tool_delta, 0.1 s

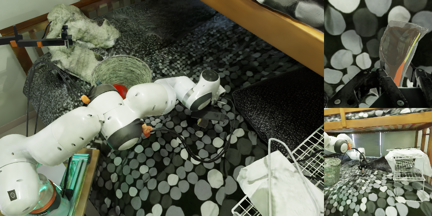R 210 1065 795, 6 99 14, -98 3 19, 38. Camera 1134, 0 78 62, 100 0 0

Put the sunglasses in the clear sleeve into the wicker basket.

R503538417495501501462
